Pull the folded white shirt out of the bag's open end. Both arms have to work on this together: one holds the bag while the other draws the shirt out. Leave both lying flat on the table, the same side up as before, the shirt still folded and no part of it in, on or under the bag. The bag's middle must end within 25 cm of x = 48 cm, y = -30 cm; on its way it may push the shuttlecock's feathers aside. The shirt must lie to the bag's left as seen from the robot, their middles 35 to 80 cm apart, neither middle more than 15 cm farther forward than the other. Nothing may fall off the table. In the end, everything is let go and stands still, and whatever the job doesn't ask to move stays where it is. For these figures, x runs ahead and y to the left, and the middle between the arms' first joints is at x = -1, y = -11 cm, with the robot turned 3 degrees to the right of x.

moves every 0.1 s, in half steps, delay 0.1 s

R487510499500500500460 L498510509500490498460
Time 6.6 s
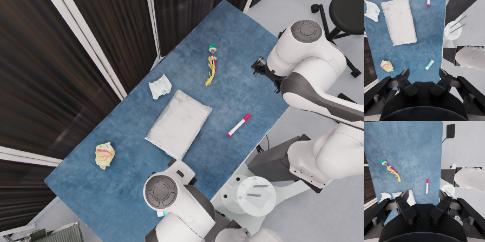C576 R578726342501600501572500431085e663643259 L491728248500600501575500434085e578643168

R477522497500500500460 L495522515501482494460
R452544494500500500460 L489544533502462489460
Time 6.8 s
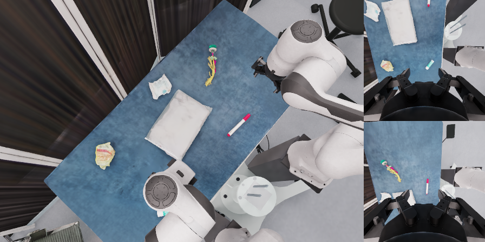C576 R578726342501600501573500431077e663643259 L490728248500600501576500435077e578643169

R430566488498500500460 L485566546501448484460
R408588483496500499460 L480588560501434477469
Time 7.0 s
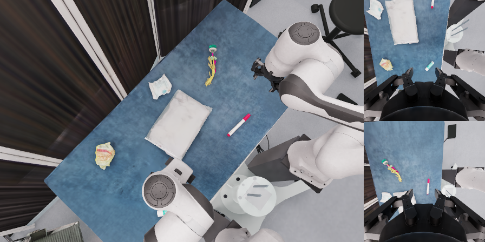C576 R575728342500600502573501432058e662642260 L490730250502600503581500441060e576642170

R398600481496500499460 L475600567498426474477
R392604482496500499460 L470604570498420472486
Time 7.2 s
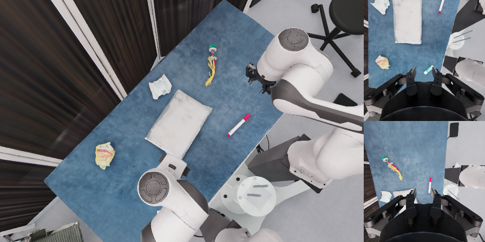C576 R570733341500600503574502432039e658640263 L489736254506600505589497454043e572639175

R390606483494502499466 L466602573498418472495
R390604483494502499475 L465602575500418471500
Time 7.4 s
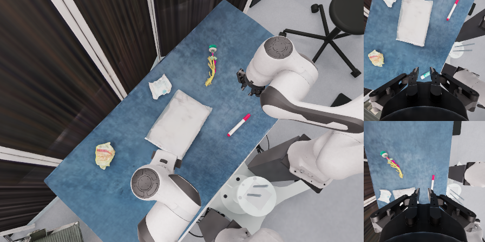C576 R563740340500600503574502433020e652638268 L488743259511599507596491472033e566637181

R388602485494502499485 L467600577500418471500
R384600486494502499494 L467602577500418471500
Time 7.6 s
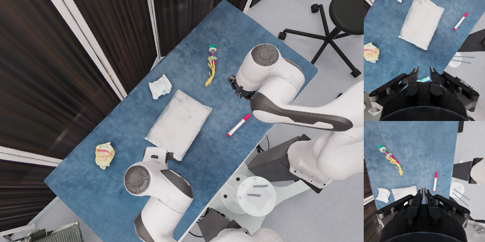C576 R556747338500600503575502433004e645636274 L486750264516598511599485492033e559635188

R383600486494502499500 L469602576498418472500
R381602487494502499500 L469602576498418472500
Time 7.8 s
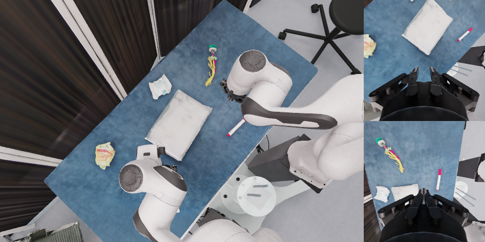C576 R549754337500600503575502434002e638635279 L484756269519597515597479511033e552635194

R381604489493502497500 L471604576500418471500
R383610490 L477608574500418471500
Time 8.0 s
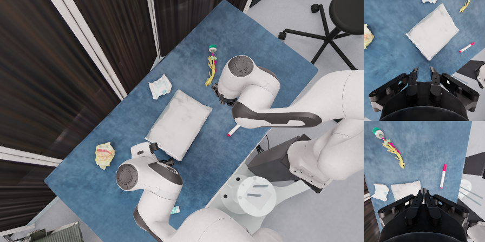C576 R542760336499600502575502434002e630635285 L483763273522596520591473530033e545636200

R388614493 L483610571500418471500
R407612497 L493604561498426474500
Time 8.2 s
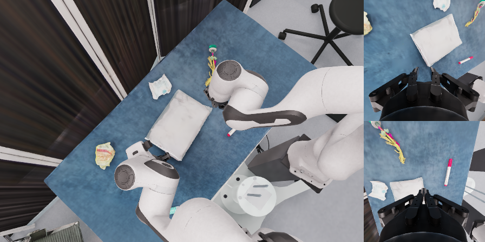C576 R535767334499600500575501434002e621637291 L481770278523594525581467548033e539637205

R424610500 L501598553499434478500
R449592503 L507578541498448482500
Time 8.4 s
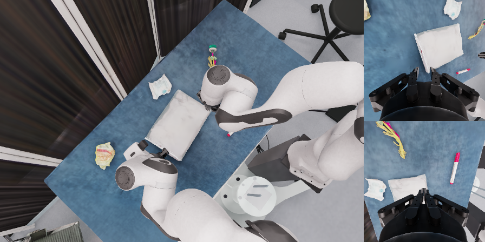C576 R529774334500600500575500434002e614639296 L481777282524592530569462561033e533639210

R466574503500500500499 L510560535499460486500
R477548505 L505538525500474490500
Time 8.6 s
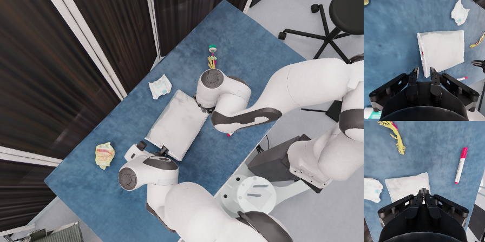C576 R526781333500600499575499434002e608642300 L482783284524591533559459569033e530641214

R483528506 L500522518499484494500
R485514507 L499512513499490496500
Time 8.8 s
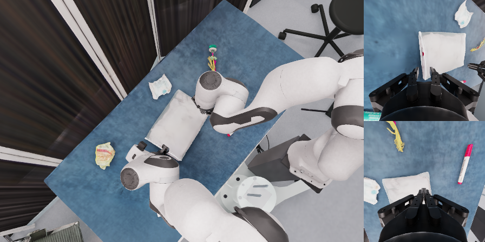C576 R526784333500600499575499434002e606643302 L482785285524591534555458573033e528642216

R485508507 L498508511500492498500
R487506507 L500508510500494498500
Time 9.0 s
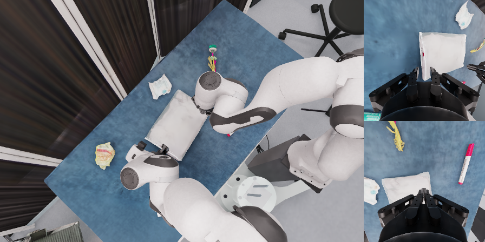C576 R525784333500600499575499434002e605644302 L482785286524591534553458573033e528642216

R489508506 L502508508
R491508504 L502508508
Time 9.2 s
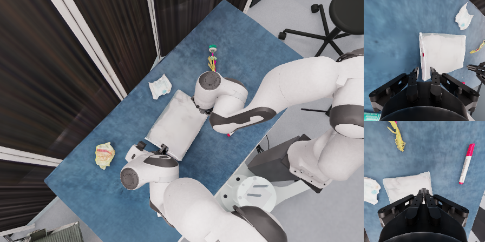C576 R525784334500600499575500434002e605644303 L482785286524591535553458574033e528642216

R492508502 L501508506
R496506501 L501506504
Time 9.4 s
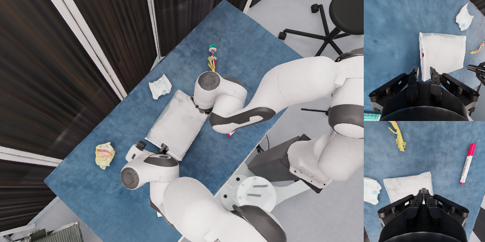C576 R524785334500600500575500434002e604644303 L482786287524591535552458575033e527643217

R498504500
hold
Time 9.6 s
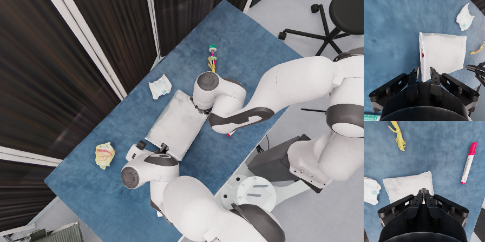C576 R524785334500600500575500434002e604644303 L482786287524591535551458575033e527643217

hold
hold
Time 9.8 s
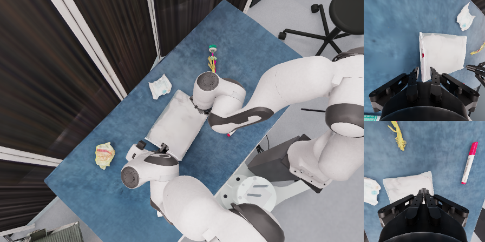C576 R524786334500600500575500434002e603645303 L482787287524591535551458575033e527643217

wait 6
L505514503
L512528508
L515544513
L518558519
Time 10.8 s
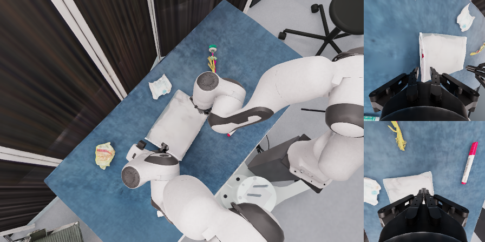C576 R524786334500600500575500434002e603645303 L482787288523591535550458576033e526644218

L514558517
L510554518
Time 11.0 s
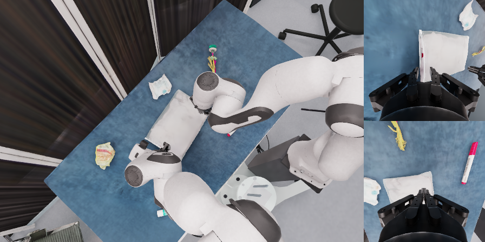C576 R524786334500600500575500434002e603645303 L484791289523591535549458576033e525645220

L503542516
L499532513
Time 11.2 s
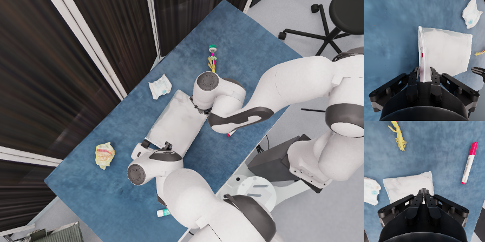C576 R524786334500600500575500434002e603645303 L486794290524591535549458576033e523647222

L496522511502506502500
L496516509502506502500
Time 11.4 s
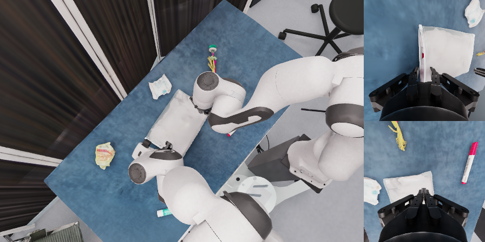C576 R524785334500600500575500434002e603645303 L486796290524591534549458576033e522648224

L497512507502504502467
L497510507503504503467
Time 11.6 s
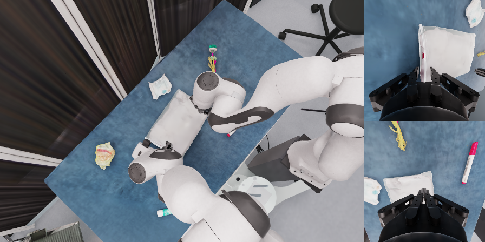C576 R524785334500600500575500434002e603645303 L486797291524591534549458576032e521648224

L499510504503504503470
L498512500502506502479
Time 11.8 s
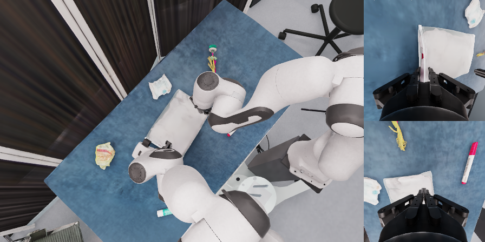C576 R524785334500600500575500434002e603645303 L486797291524591535549458576017e521648224

L498512498500506502488
L498512498500504502490
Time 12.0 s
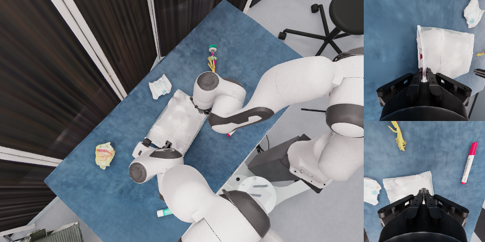C576 R524785334500600500575500434002e604644303 L486797292523591535550458576010e521648225

L497510497500502500490
L498508498500502500490
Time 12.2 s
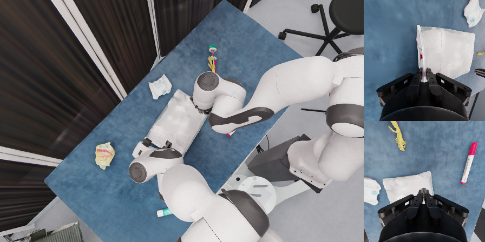C576 R524785334500600500575500434002e604644303 L486797292524591535551458575010e521649225

L498504498
L498502498
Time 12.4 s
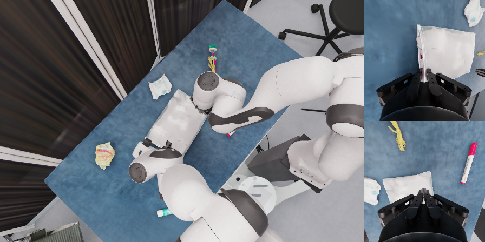C576 R524785334500600500575500434002e604644303 L486798292524591535551458575010e520649225

hold
hold
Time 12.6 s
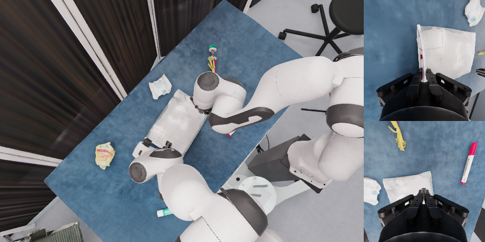C576 R524785334500600500575500434002e604644303 L486798292524591535552458575010e520649225

hold
R500502500 L515496501500504500491
R500506500 L532492505500508500491
R500508500 L554492515500516500491
R498510500 L576492522500524500491
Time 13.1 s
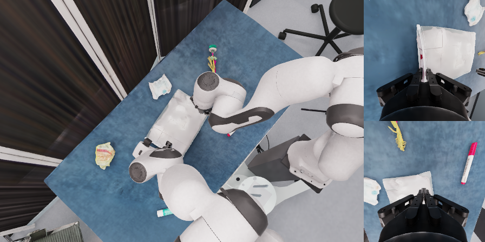C576 R524785334500600500575500434002e604644303 L486798292524591535553458574010e520649225

R498512500 L579492526498526498491
R496514501 L571492524498526498491
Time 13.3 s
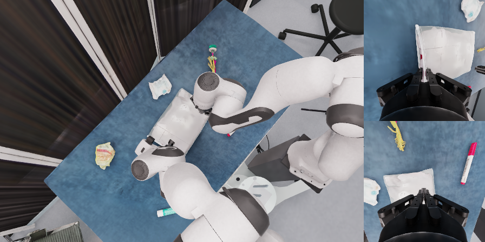C576 R524786334500600500575500434002e604644303 L489798294525590534556457571010e521649226

R496516501 L552494513498522498491
R495518503 L537494509498516498491
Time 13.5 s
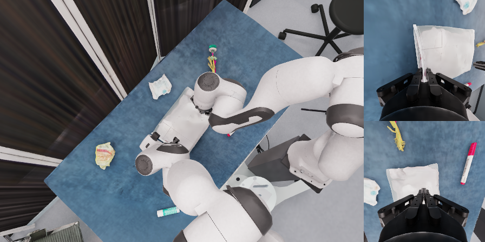C576 R525786334500600500575499434002e604644303 L494798296527591533561458567010e522649227

R495526503 L525494503497510497491
R493534504 L521492502497508497491
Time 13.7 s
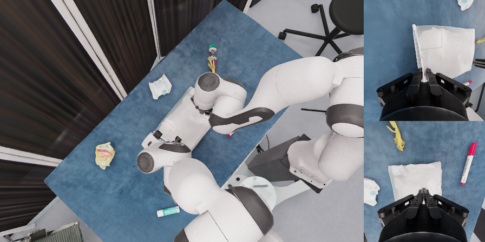C576 R525786334500600500575500434002e604644303 L495798297527591532563458566010e523649227

R493540504 L520492500497506497491
R493544504 L518492500499504496491
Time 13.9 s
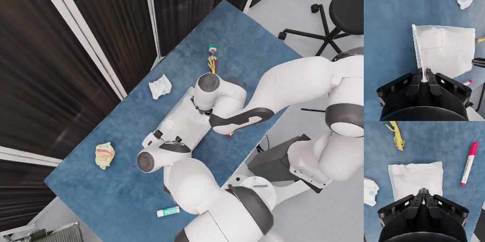C576 R525787333500600500575500434002e603645304 L495798297527591531564459565010e523649227

R493542504 L518492500
R493540504 L518492500
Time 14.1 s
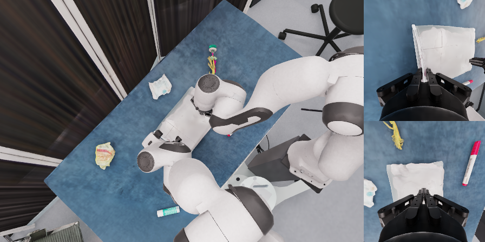C576 R525789333500600500575500434002e602646305 L495798297528591531564458565010e523649227

R491532506 L516492501
R491526506 L515492501
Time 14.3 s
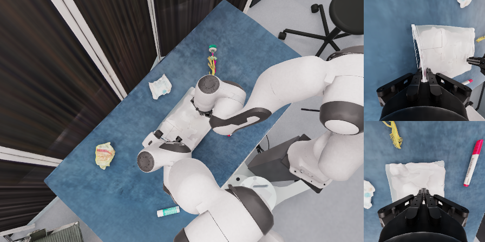C576 R525791333500600500575500434002e601646305 L496798297528591531564458564010e523649227

R491526506 L513492501
R491526506 L512492499
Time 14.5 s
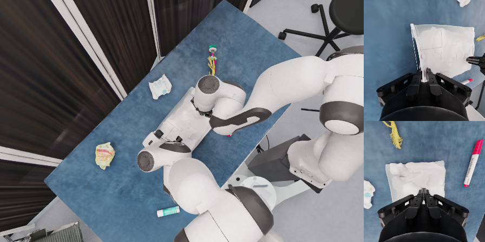C576 R525791333500600500575500434002e601646305 L496798297529591531564458564010e523649227

R491526506 L510494500
R491524506 L508494498
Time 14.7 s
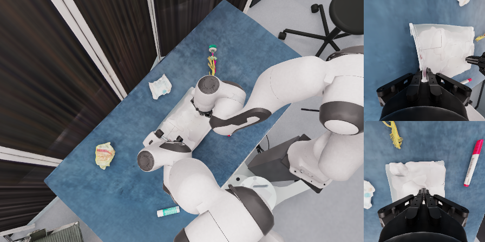C576 R525791333500600500575500434002e601646305 L497798297529591531564458564010e523649227

R491522506 L505496497
R491522506 L503496495
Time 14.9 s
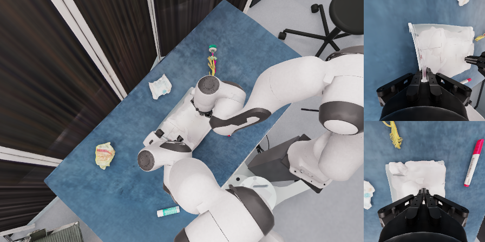C576 R525791333500600500575500434002e601646305 L497798298530590531564457564010e523649227

R491522506 L503496495
R491522506 L501498496
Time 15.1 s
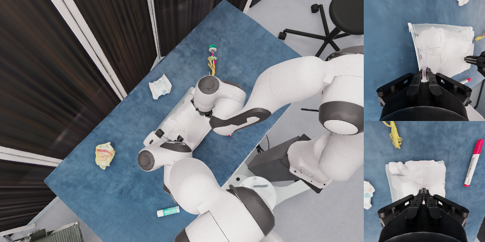C576 R525791333500600500575500434002e601646305 L497797298530590531564457564010e523649227

R491522506 L501498496
R491522506
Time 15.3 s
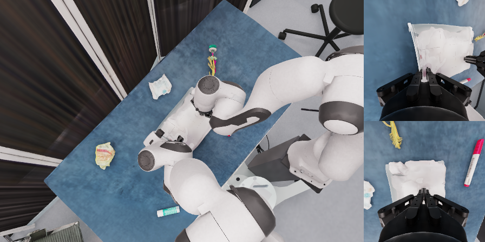C576 R525791333500600500575500434002e601646305 L497797298529591531564457564010e523648227

R491522506
R491522506
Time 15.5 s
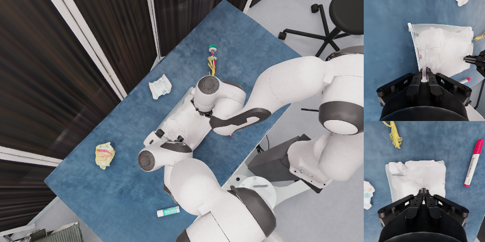C576 R525791333500600500575500434002e601646305 L497797297529591531564458564010e524648227

R491520506
R491520506
R491520506
R491520506
R491520506
R491520506
R491520506
R491520506
R491520506
R491520506
R491520506
R491520506
R491520506
R491520506 L492498493
R491520506 L486494484
R491520506 L471494467
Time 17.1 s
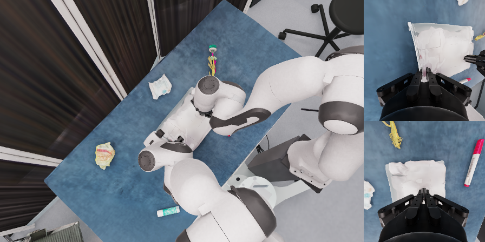C576 R525791333500600500575500434002e601647305 L497797297529591530564458564010e524648227

R491520506 L457494450
R491520506 L433496424
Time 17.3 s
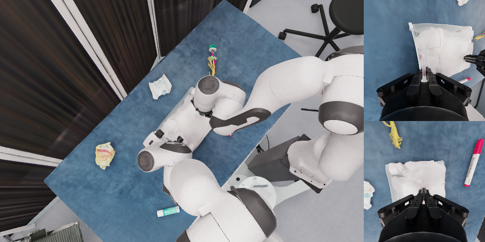C576 R525791333500600500575500434002e600647305 L497797296530590530564457564010e524648226

R491520506 L414498402
R495520507 L394500379
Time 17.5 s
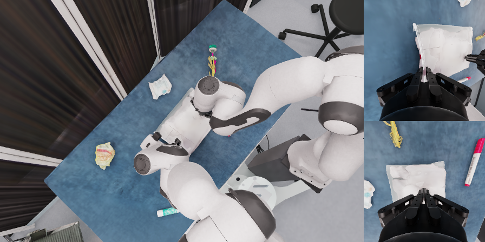C576 R524791333500600500575500434002e600647305 L494796293531590530563457564010e523647225

R498520509 L379502366
R500520510 L370502362
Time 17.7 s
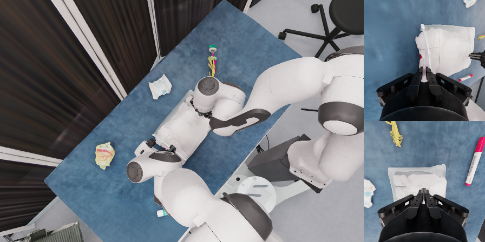C576 R524791333499600500575501434002e600647305 L488796285531590530563457564010e522647222

R500520510 L371500364
R500520510 L372498372
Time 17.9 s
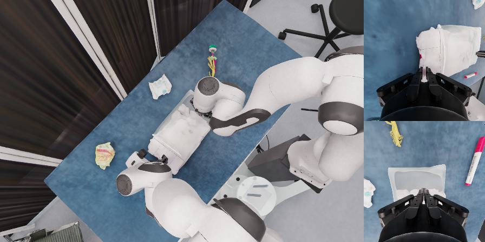C576 R524791333499600500575501434002e600647305 L480797274531590529563457565010e519647219

R500520510 L372496382
R500520510 L369494387503498505491
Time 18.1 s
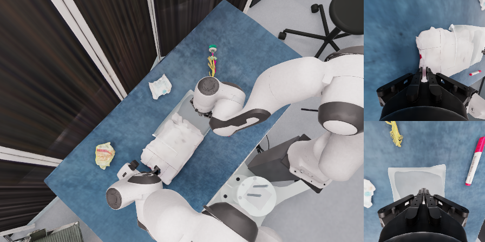C576 R524791333499600500575501434002e600647305 L472797264531590529563457565010e517647216

R500520510 L366496390503498505491
R500520510 L362502389
